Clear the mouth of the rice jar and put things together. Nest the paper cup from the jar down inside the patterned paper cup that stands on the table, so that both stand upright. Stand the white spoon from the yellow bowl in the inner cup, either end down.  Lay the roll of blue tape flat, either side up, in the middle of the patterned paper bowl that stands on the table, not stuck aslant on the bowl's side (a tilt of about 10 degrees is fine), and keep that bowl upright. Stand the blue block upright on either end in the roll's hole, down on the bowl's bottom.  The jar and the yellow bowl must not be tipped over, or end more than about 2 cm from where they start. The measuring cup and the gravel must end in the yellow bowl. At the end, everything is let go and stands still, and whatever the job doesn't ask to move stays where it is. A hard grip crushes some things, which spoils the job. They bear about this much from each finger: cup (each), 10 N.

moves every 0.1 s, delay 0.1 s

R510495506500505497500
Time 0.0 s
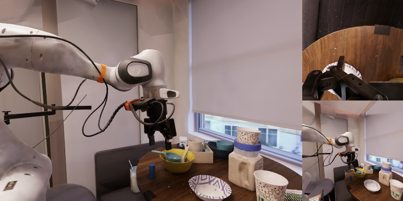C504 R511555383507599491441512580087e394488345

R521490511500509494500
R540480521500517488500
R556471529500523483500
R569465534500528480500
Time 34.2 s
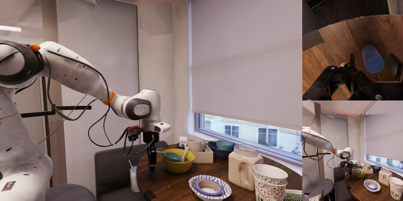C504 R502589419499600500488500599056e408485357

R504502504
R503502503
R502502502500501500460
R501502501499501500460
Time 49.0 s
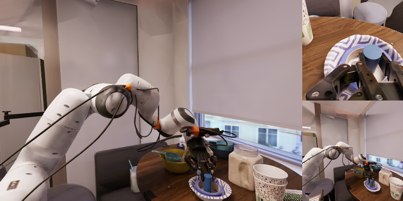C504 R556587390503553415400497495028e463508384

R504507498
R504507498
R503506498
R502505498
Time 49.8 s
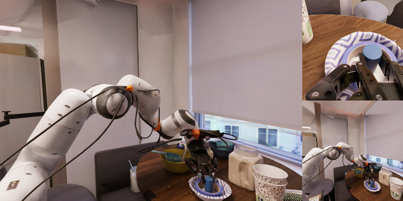C504 R557589389503553415400499496028e464509384

hold
hold
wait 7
R499499501500500500519
R499499501500500500519
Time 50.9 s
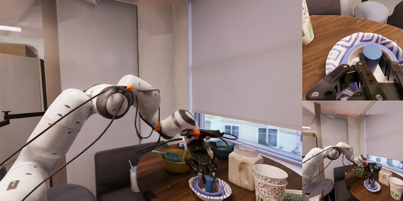C504 R557589389503553415400499495028e464509384

R499499501501500500519
R499499501500500500513
R499499501500500500505
hold
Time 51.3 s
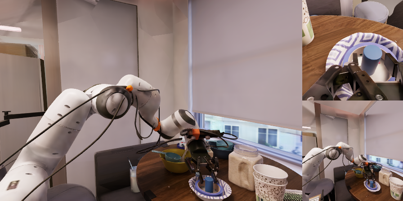C504 R557588389503553415400499495047e464509384

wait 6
R499490505
R499480510
R499469518503501500500
R498462524506503500500
R496458533516507498500
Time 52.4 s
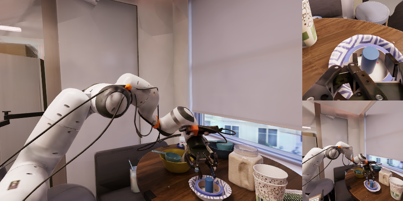C504 R557582393505554416400502495048e462508384

R494459540525512496500
R494462544531515495500
R494466545534517494500
R495475550535518493486
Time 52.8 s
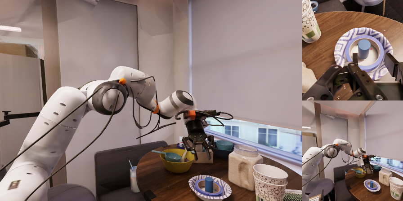C504 R555569406501574433401508508048e459505382

R496484555535518492486
R497494564536518492488
R496500569535518492500
R495504570535518492500
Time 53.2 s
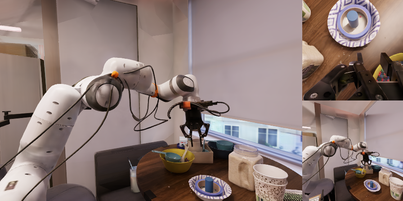C504 R553564424499593464404510528034e457501379

R493507569535518492500
R491508561533517493500
R489508553530517493500
R489507539524514495500
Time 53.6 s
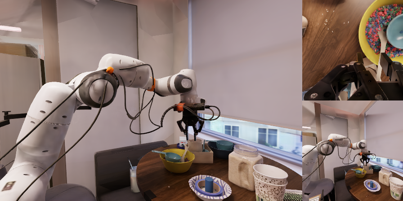C504 R553564446505600498411505545034e453498376

R489507529519511496500
R490506515512508498500
R492505505507505500500
R495504499504503501500
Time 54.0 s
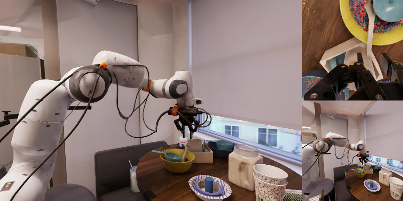C504 R551566454509599512415502553034e449495374

R497503498503502501500
R498503498503502501500
R498503499503502501500
R498502499
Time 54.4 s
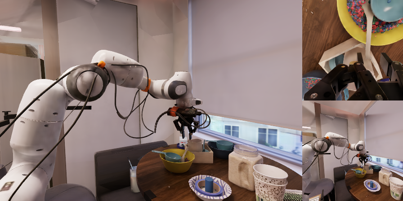C504 R551566453509599513416500554034e448495373

hold
hold
hold
hold
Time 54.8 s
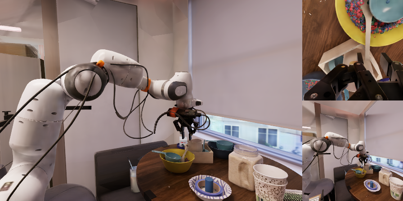C504 R550566453509599515416499555034e447494372

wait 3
R504507506
R507514511500502500500
R509523515
R512531518499503500500
R512535516
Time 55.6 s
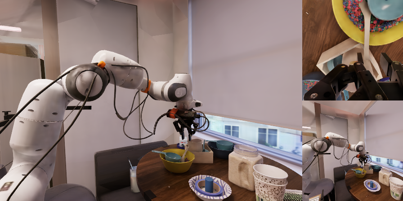C504 R551570455509598516418498557034e449495373

R511535513
R510530508
R510525505
R508516503497500498500
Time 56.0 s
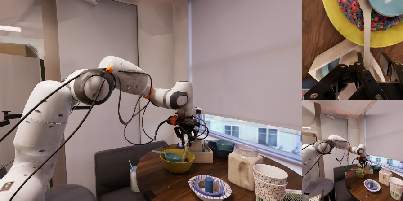C504 R552579458508598516418497558034e452497375

R507510502497500498500
R506505502497500498500
R506504501497500498500
R507504501497499498500
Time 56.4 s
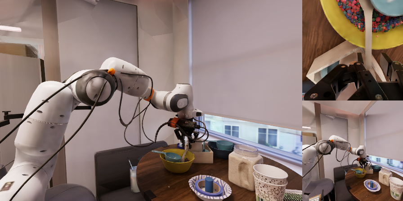C504 R552580459508598515419498558034e453498375

R506504501
R506503501499500499466
R506501501500500500466
R505499501500500500469
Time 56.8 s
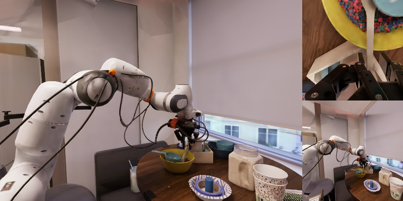C504 R553582459509599514418500558022e453498376

R503498501500500500478
R501498501500500500487
R499499501500500500491
R499500500500500501491
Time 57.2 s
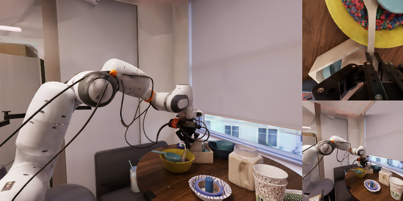C504 R554581459510598514418500558009e454499376

R499500499500500501491
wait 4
R505496498
R511491497
R515483496501500499491
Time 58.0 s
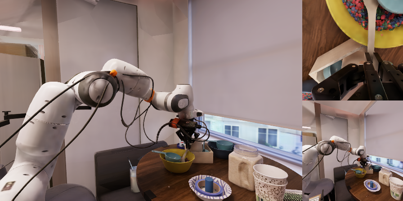C504 R555580458510599514419500558009e454499376

R516477495502499498491
R516463491506499496491
R516450487509498494491
R520441471512499492491
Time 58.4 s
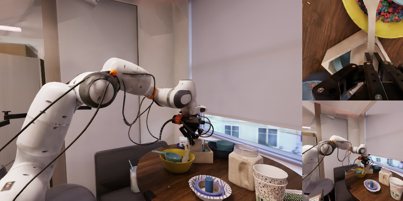C504 R561572457513598517419501559009e454498375

R523435457514500490491
R527440443515501489491
R529449434514501488491
R528458430514502488491
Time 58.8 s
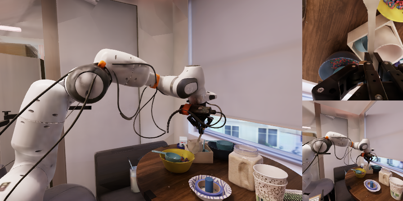C504 R572553443523593530421500561009e450495369

R528464430513502488491
R527465432513502488491
R527464433513502487491
R528465432513503487491
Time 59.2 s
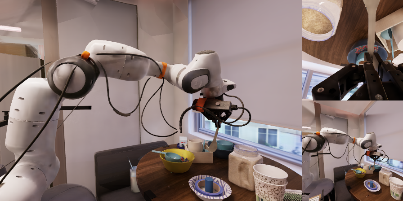C504 R584541422533585541423500564009e447492362

R530467431513503487491
R532473429513503487491
R535477429514503486491
R537483431513503486491
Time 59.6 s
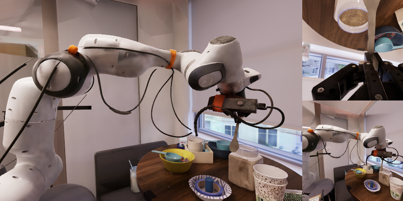C504 R594532400544574550425499567009e447492357

R538488435512503487491
R535494448510503489491
R531498460508502491491
R522499478505501493491
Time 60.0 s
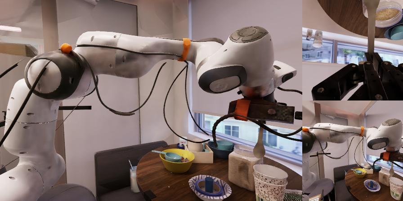C504 R603530381552564556428498569009e450493353

R514498490503501495491
R509496498502500496491
R506495499501500496491
R505495499501500496491
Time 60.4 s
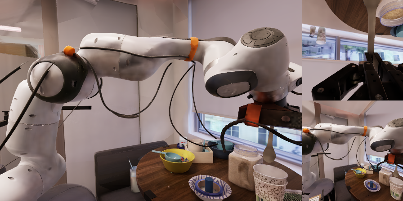C504 R606530379553562557428498569009e452495351

R504496499501500497491
R504498499
R503499499
hold
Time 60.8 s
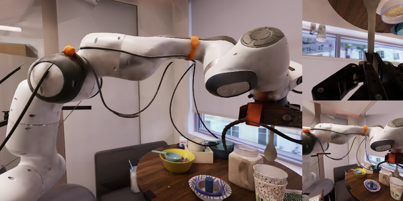C504 R607529379554561558428499569009e452495351

hold
hold
hold
hold
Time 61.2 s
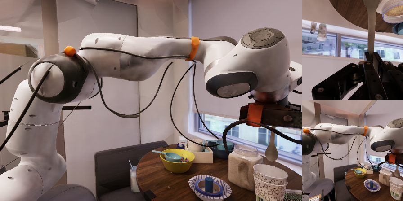C504 R607529379555560558428500569009e452495351

R497515498
R495530496
R493544494
R491540495
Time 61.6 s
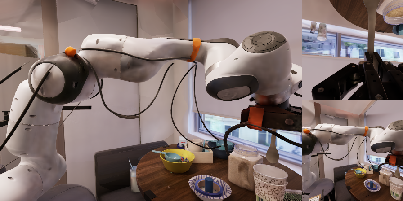C504 R608534378555560558427500569009e453495351

R489542495
R487540496
R486539496
R486537496
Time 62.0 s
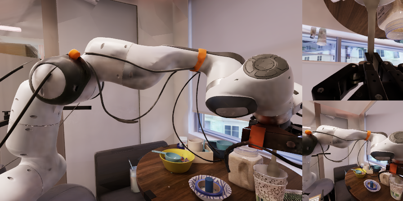C504 R607546377555560559427499569009e453495351

R488526497
R489522498
R489519498
R490518499
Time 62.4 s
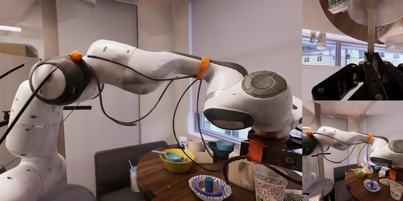C504 R606552376555560558427500569009e454496351

R490517499
R491516499
R491515499
R491514499
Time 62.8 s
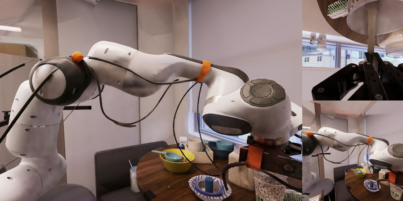C504 R605556375555560558427500569009e454496350

R491514499
R492512499
R492509499
R492506499
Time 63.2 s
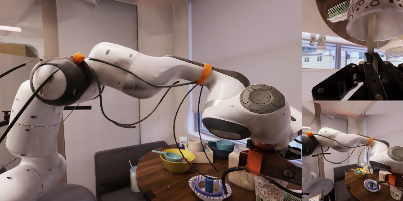C504 R605559375555560558427500569009e454496350

R493504500
R493504500
R493504500
R493503500
R493501500
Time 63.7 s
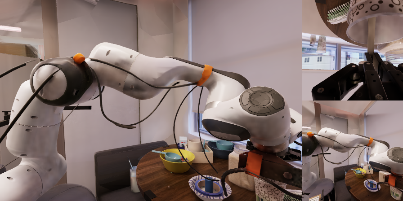C504 R605560375555560558427500569009e454496350

R494499500
R495497500
R496497500
R498498500
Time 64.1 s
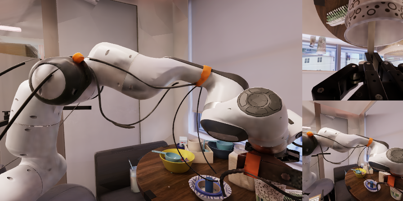C504 R603560375555560558428500569009e453495350

hold
hold
hold
hold
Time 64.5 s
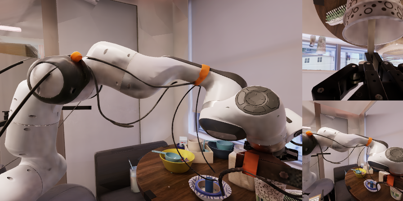C504 R603560375555561558428500569009e453495351

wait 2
R501500500500501500526
R501500500500501500526
R501500500500500500525
R501501501500500500516
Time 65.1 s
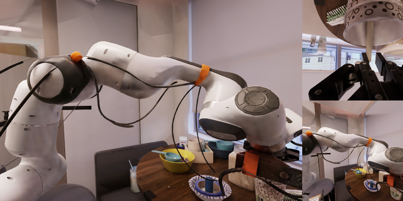C504 R603560375555560557428500569027e453495351

R500501501500500500508
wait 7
R497491496
R493482491
R486469485500500500540
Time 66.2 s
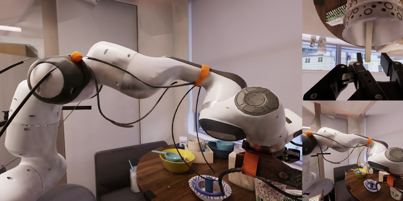C504 R603559375555560557428500569035e451494351

R480457479500500500540
R477458479500499502540
R476463480500499503540
R480479486500499504532
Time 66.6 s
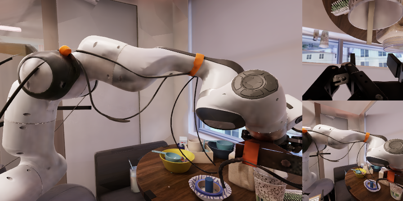C504 R600547370557558558428502570063e447492350

R485492492500500504524
R488502495499500504515
R490505497499499504506
R492504497499499504500
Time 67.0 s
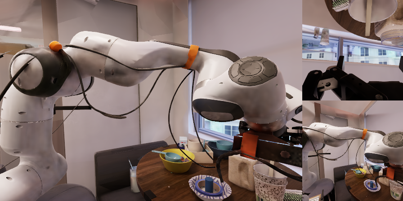C504 R598545369557558558428501570087e445491350

R492502497499499504500
R493500497499500503500
R495499497
R497499498
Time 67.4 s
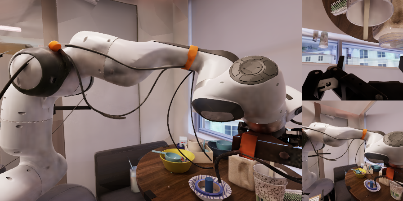C504 R597545368556560557428500569087e444491350

R498500499
hold
hold
hold
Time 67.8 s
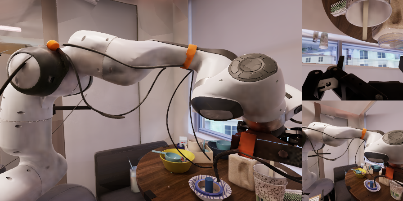C504 R596545368555560557428500569087e444491350

hold
hold
hold
hold
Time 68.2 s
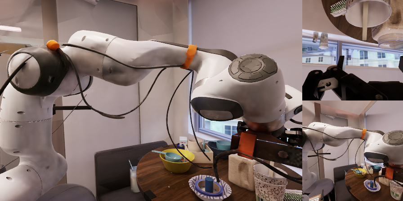C504 R596545368555560557428500569087e444491350

hold
hold
hold
hold
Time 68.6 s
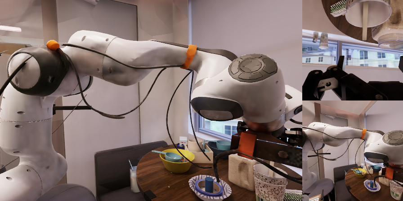C504 R596545368555560557428500569087e444491350

hold
hold
hold
hold
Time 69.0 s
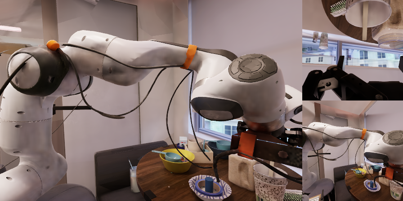C504 R596545368555560557428500569087e444491350

done
